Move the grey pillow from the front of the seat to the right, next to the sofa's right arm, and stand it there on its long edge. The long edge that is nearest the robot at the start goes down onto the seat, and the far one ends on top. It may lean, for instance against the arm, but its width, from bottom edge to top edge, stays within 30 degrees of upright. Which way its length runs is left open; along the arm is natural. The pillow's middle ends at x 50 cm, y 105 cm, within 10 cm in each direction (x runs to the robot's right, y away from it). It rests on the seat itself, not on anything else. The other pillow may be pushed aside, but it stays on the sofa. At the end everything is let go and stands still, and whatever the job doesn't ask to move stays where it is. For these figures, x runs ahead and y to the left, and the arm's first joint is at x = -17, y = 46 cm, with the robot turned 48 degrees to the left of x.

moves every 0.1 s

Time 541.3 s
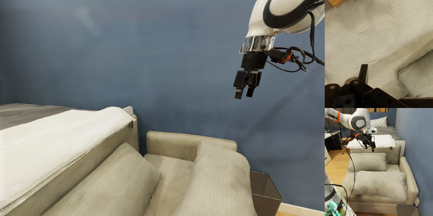C512 R582528381491599509417498444089e651437276

R493514506499505500468
R487527512497509500468
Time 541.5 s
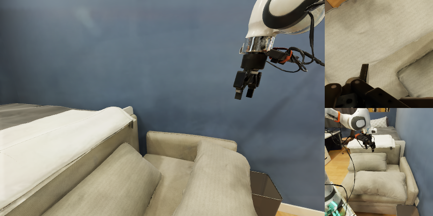C512 R582529382491599509416497446082e650437277

R476548523496516500470
R466564531494521499480
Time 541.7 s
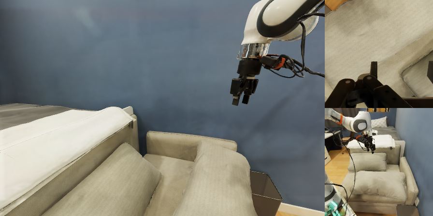C512 R579535384492599508412497452062e647436282

R460574537493524499490
R457577541492526499500
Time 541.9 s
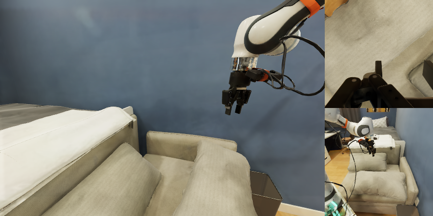C512 R574546387494600505407496463057e641437292

R456577545492527500500
R457576546493527500500
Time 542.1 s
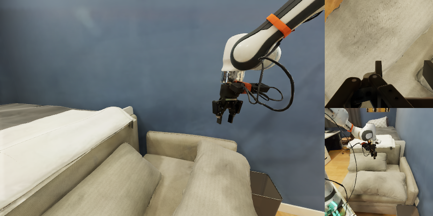C512 R569558392495600502403495476057e633439303

R456575546493527500500
R455575545493527500500
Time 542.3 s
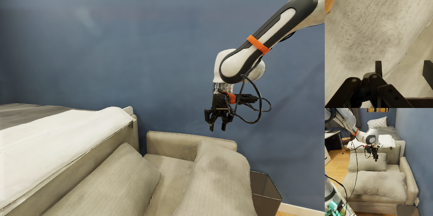C512 R564569398496600499401496489057e627444314

R454574545493527500500
R452575544493527501500
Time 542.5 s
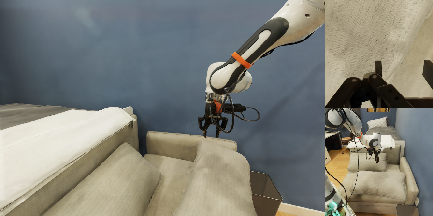C512 R558581403496600496400496503057e620451324

R452575544493527501500
R453576545493527500500
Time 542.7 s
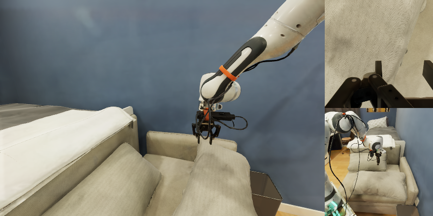C512 R553592407495600493401496516057e614460332

R453576546493527500500
R454577545493527500500
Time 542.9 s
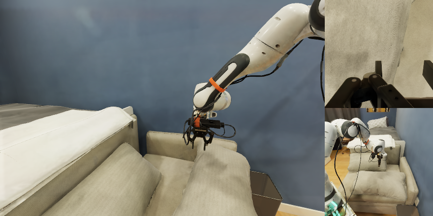C512 R547603413494599491404497529057e609470339

R465554534495519500500
R477532524497512500500
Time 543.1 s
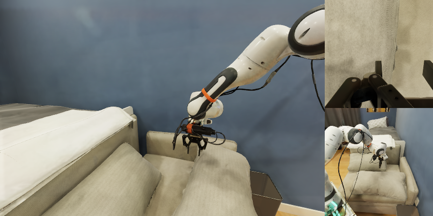C512 R542613417493599489408497538057e605480344

R486510514498506499500
R492496508498504500500
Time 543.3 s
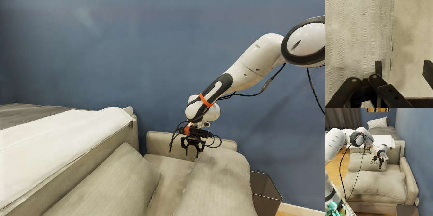C512 R541616419493599489408498540057e603484346

R494491505
R497492503
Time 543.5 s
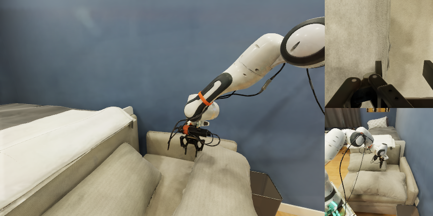C512 R540614420492599488409497541057e603485346

R499496501
hold
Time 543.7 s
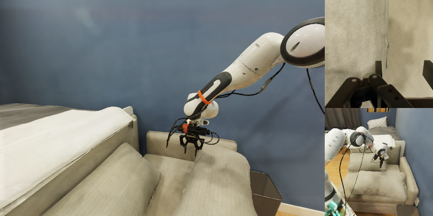C512 R539613420492599488409498542057e603485346

R500501498
R501502499
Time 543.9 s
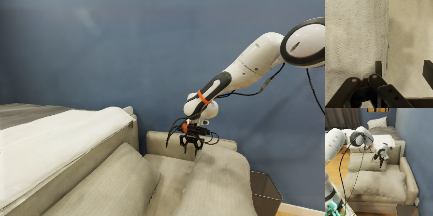C512 R539613420492599488409498542057e603485346

hold
hold
hold
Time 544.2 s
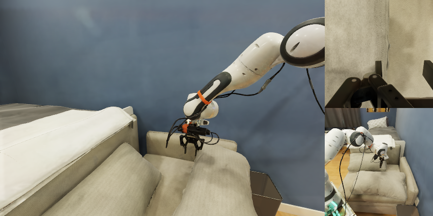C512 R540614420492599488409498542057e603485346

hold
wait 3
R501513497
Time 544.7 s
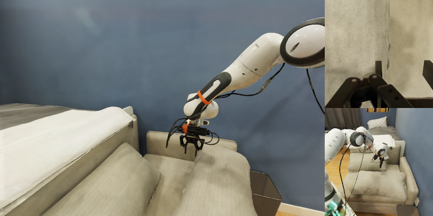C512 R540614420492599488409498542057e603485346

R503527495
R504539493
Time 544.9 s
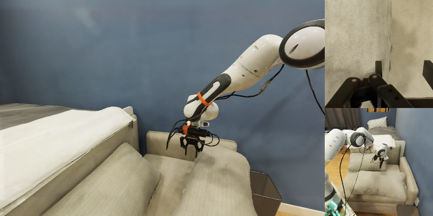C512 R540617419493599487410499543057e602486346

R505547493
R502549494
